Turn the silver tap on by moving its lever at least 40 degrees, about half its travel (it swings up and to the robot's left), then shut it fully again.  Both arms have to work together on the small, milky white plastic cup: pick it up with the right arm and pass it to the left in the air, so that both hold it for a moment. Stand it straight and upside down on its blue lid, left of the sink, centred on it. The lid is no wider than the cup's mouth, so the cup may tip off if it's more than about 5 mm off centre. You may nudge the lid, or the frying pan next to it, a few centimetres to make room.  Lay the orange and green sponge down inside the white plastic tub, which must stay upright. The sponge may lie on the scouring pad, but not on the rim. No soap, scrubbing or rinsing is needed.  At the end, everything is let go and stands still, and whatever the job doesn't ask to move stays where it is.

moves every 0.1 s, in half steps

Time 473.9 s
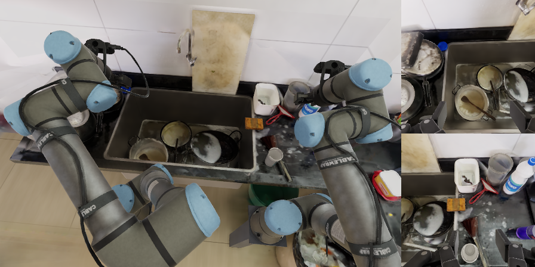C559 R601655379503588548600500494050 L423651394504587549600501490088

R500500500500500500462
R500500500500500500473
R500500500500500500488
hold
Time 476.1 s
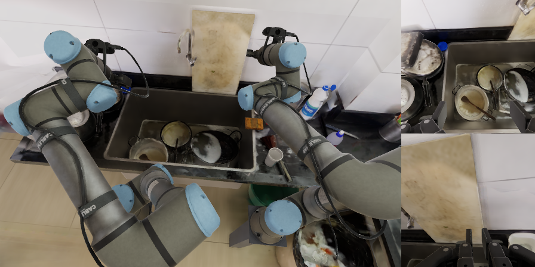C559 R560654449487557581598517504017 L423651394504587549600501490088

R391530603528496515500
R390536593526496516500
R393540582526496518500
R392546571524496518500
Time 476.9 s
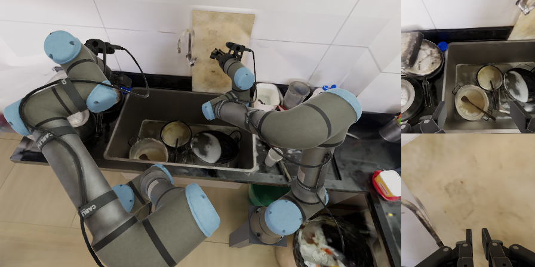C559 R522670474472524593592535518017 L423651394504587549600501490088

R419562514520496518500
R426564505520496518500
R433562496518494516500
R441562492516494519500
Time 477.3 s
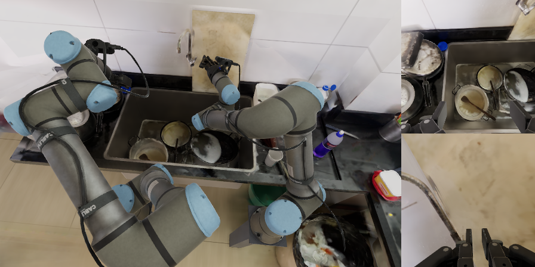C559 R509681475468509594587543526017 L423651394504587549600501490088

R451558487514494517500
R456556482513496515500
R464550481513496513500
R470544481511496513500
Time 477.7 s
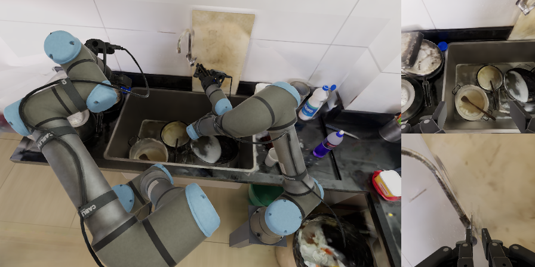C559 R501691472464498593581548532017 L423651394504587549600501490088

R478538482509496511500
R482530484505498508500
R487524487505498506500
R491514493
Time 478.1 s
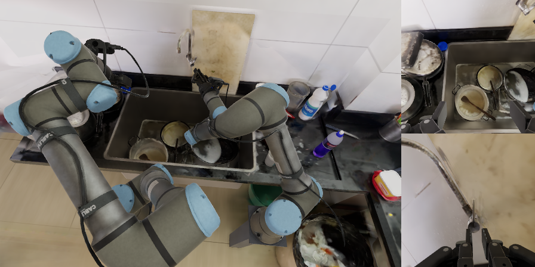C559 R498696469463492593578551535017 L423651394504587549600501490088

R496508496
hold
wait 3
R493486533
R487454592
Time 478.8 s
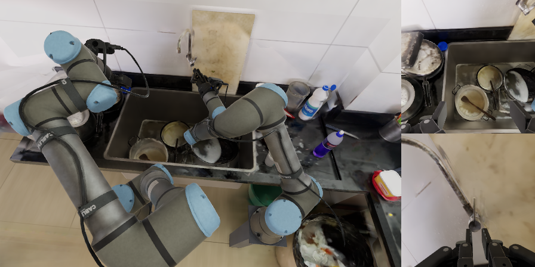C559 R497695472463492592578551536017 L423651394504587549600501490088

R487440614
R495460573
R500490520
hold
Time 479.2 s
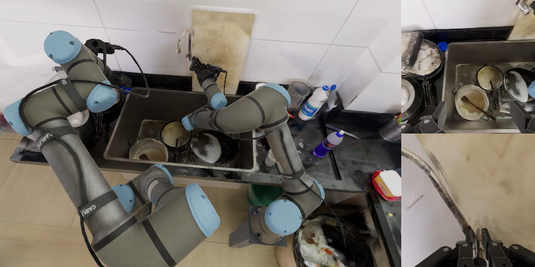C559 R496689484463492592578551536017 L423651394504587549600501490088

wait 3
R500500500502500498500
R496498500505502489500
R492498499508502477500
R486498497513504467500
R483496494516504458500
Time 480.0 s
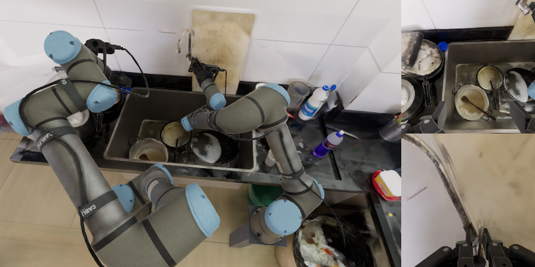C559 R494689484463492593585536537017 L423651394504587549600501490088

R481494492520506452500
R479496492521504448500
R479494492521504448500
R479494492521504450500
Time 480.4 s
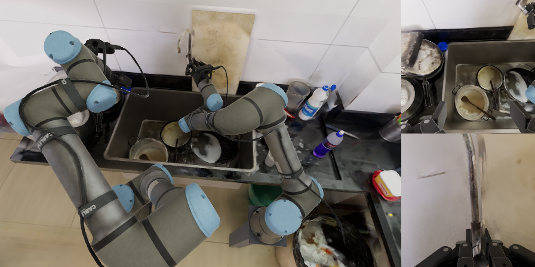C559 R491689482463492593593502537017 L423651394504587549600501490088

R479494492518504454500
R481492492516504460500
R485494493513502469500
R491494495508502481500
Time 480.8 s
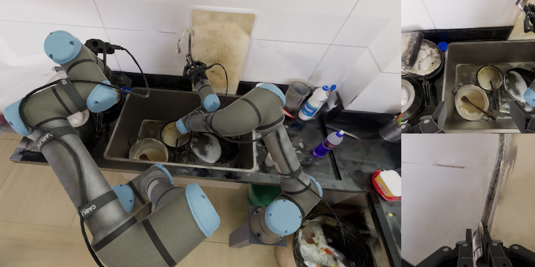C559 R488688481463492593591476534017 L423651394504587549600501490088

R496494498503500492500
R498496500
R498496500
R498496500
R498496498
R500496500
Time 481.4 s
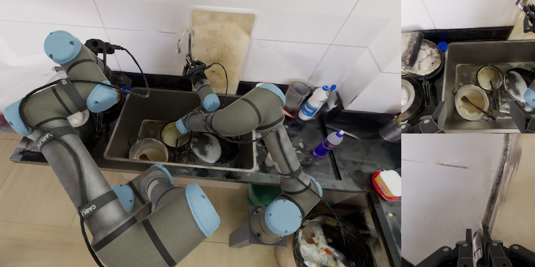C559 R488688481463492593591474534017 L423651394504587549600501490088

hold
hold
hold
R511498505495498513500
R523496508491498527500
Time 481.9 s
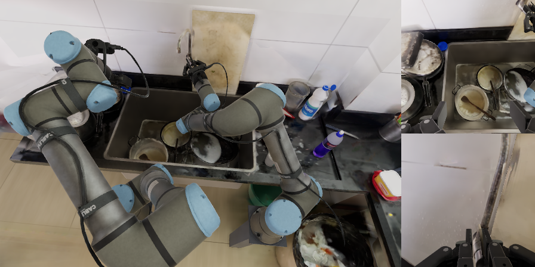C559 R489688482463492593591479535017 L423651394504587549600501490088

R523496508490498525500
R519498506491498527500
R517500506489498529500
R521502508484498540500
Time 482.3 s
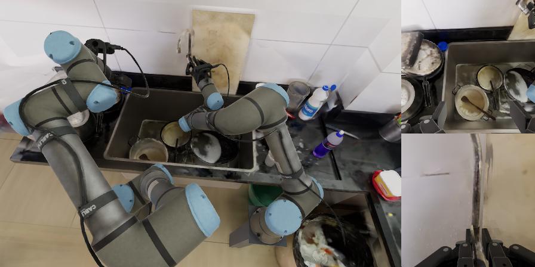C559 R492687483463491593593499537017 L423651394504587549600501490088

R519506508484496538500
R517508506484496540500
R515508507485496538500
R513510505484498538500
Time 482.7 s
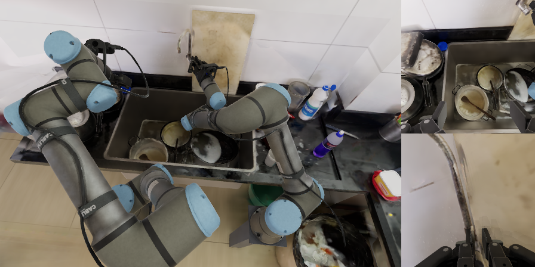C559 R495687484463491592589525538017 L423651394504587549600501490088

R513512507484498538500
R513514507484496540500
R515514507486496540500
R511512505490498523500
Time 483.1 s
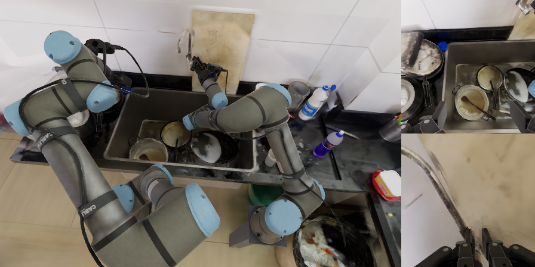C559 R497689485463491592579549537017 L423651394504587549600501490088

R509510505495500509500
R506508503
R506504503
R504498500
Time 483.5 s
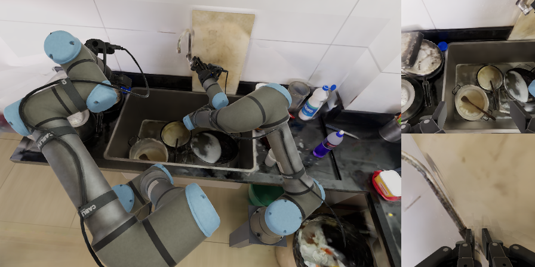C559 R497689485462492592578551536017 L423651394504587549600501490088

R504490496
R509484489
R510480483
R511486485
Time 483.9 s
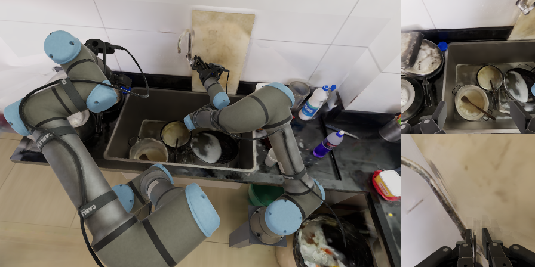C559 R499686483463492593578551536017 L423651394504587549600501490088

R511486485
R512486483
R511488485
R505494493
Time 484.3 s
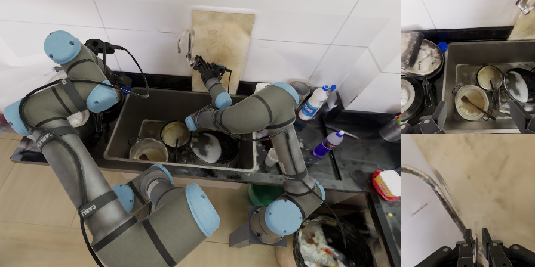C559 R500684481463492593578551536017 L423651394504587549600501490088

hold
hold
hold
R502500498500500500540
R502500498500500500540
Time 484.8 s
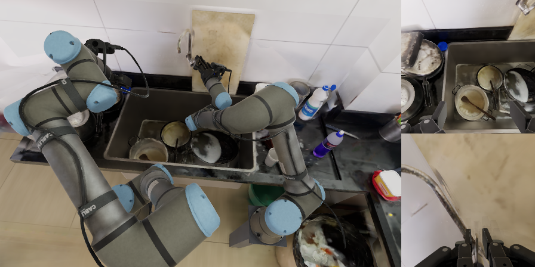C559 R501684480463492593578551536025 L423651394504587549600501490088

R504498496500500500540
R504498496500500502540
R504496496500500502540
R504498496500500500532
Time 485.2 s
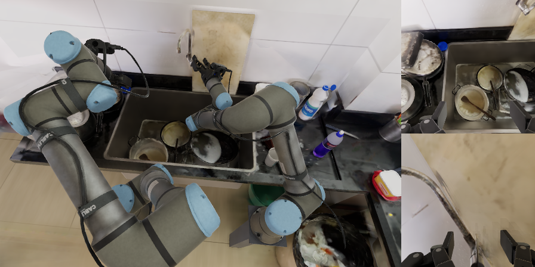C559 R501683480463492592578552536073 L423651394504587549600501490088

R504498498500500498520
R504500498500500500508
hold
hold
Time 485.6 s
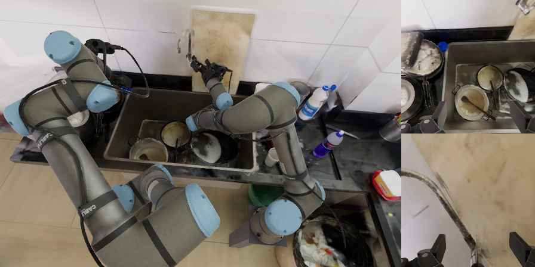C559 R501683479463491592578552536087 L423651394504587549600501490088

hold
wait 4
R504498502496500496500
R512494501491502495500
R520486498487502493500
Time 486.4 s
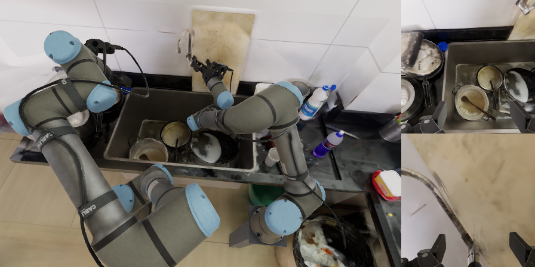C559 R503683480463496593579551534087 L423651394504587549600501490088

R530482495485502493500
R537482492481502492500
R547484487477504490500
R554486479473504489500
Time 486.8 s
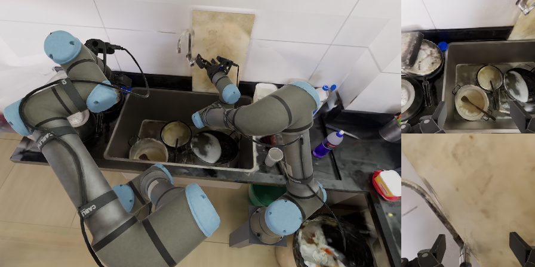C559 R510681478465510593583550525087 L423651394504587549600501490088

R563488470469504487500
R572494457467506487500
R581500446464506485500
R590508431464508485500
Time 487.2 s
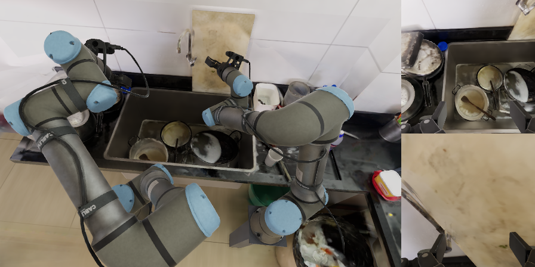C559 R523681470470534589588546512087 L423651394504587549600501490088

R599516418462508485500
R603524402461508488500
R610532389458508486500
R611540375456510486500
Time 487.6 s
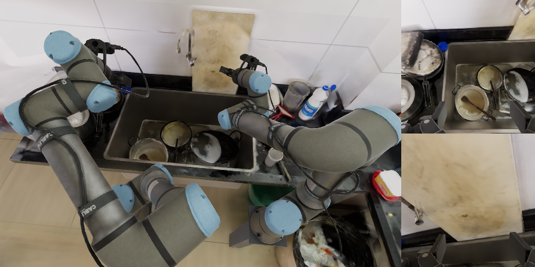C559 R543687451479558579592539496087 L423651394504587549600501490088

R614548365458510486500
R613554353459512488500
R612558345459512490500
R607560339459512490500
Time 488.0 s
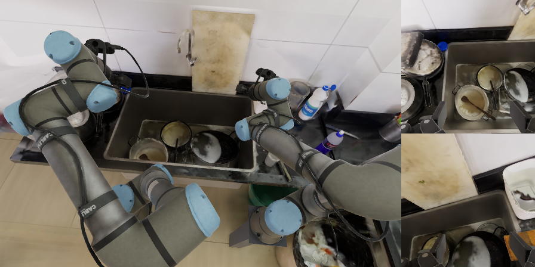C559 R563697424490579561594528480087 L423651394504587549600501490088

R603564337461512490500
R595564338463510489500
R587564341463512489500
R580562348465510491500
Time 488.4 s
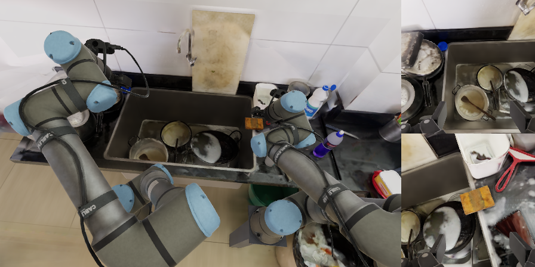C559 R581710394499592540593515468087 L423651394504587549600501490088

R573558356469510493500
R564554369473508495500
R553546382475508494500
R543540400479508494500
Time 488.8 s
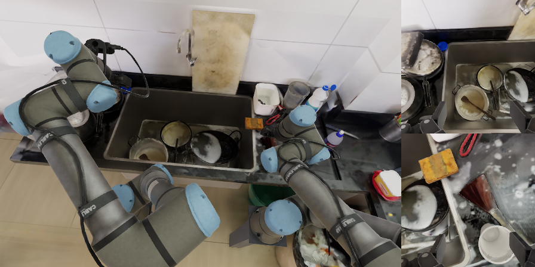C559 R592719371505597523592505461087 L423651394504587549600501490088

R535532420484506496500
R525524441488504497500
R515514466492502499500
R507506485
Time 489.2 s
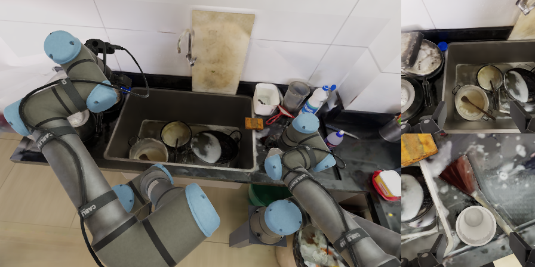C559 R596723361507599516591500458087 L423651394504587549600501490088

R502502496
hold
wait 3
R501516506
R501556514
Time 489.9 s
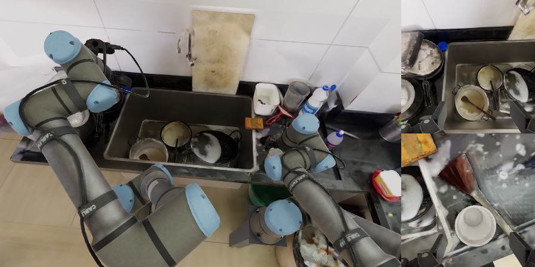C559 R596725361507599516591500458087 L423651394504587549600501490088

R505590516
R507586509
R504544502
R502512500
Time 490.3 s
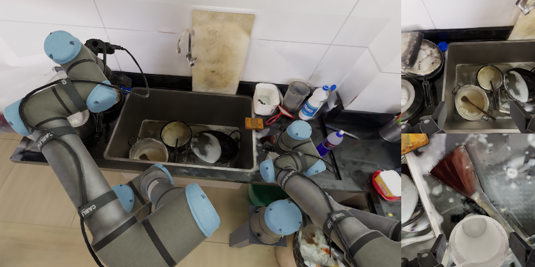C559 R597738363507599516591500458087 L423651394504587549600501490088

hold
hold
hold
hold
R500500500500500500460
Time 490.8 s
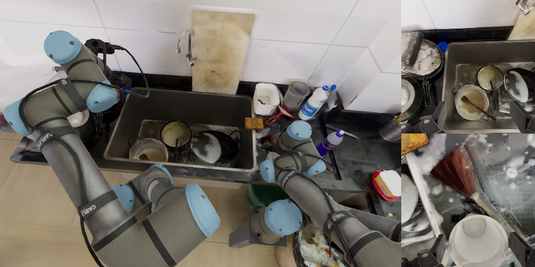C559 R597738363507599516591500458086 L423651394504587549600501490088

R500500500500500500460
R500498500500500500460
R500498500500500500460
R498488498500500500460
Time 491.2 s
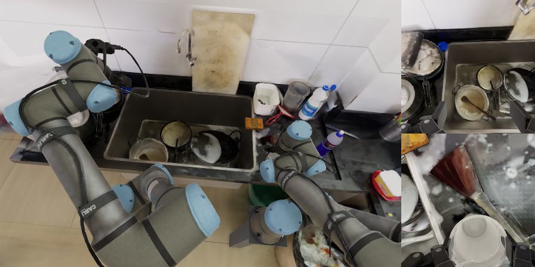C559 R597737362507599515591500458067 L423651394504587549600501490088

R498476498500500500460
R496468496502500500460
R498466496
R498466496
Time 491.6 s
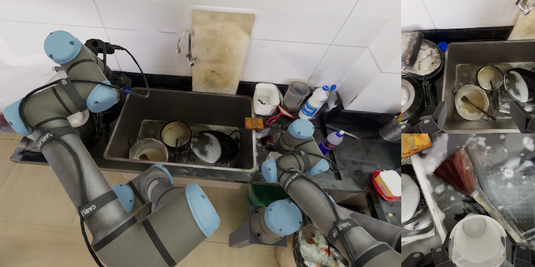C559 R597732361507598516591500458067 L423651394504587549600501490088

R498466498
R498478498
R498490500
hold
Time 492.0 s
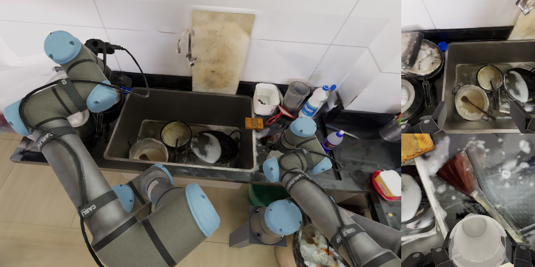C559 R597729361507598516591500458067 L423651394504587549600501490088

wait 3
R491494509500502502490
R463482530503506512490
R419464560508512523490
R376444588512518537490
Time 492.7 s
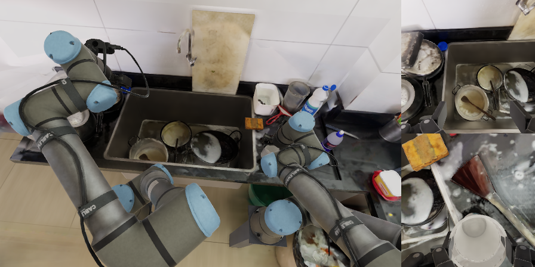C559 R587725368499598519588510454067 L423651394504587549600501490088

R337426608513522547490
R306410619509522557490
R278398620504520564490
R261386611498518568490
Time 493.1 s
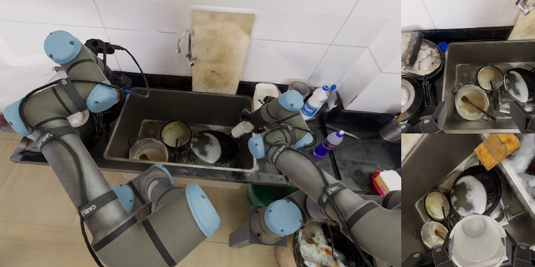C559 R551707390467590527571543444067 L423651394504587549600501490088

R254382594493512571490
R258380573487508570490
R272388552482500564490
R294396532477496558490
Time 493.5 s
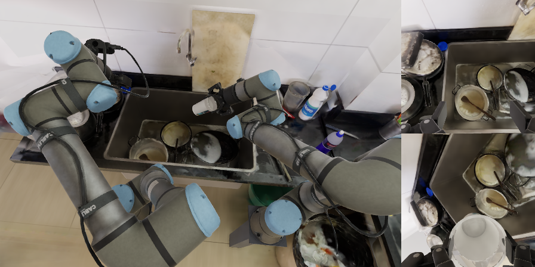C559 R508686403432570522545563437067 L423651394504587549600501490088

R322412513479492550490
R356430502480492540490
R393450494485492528490
R435470494490494517490
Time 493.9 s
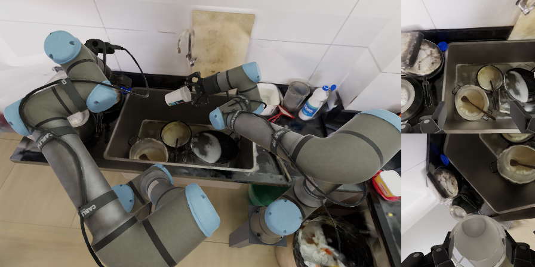C559 R483673404417554511533565431067 L423651394504587549600501490088

R474488496495496507490
R494498499
hold
hold
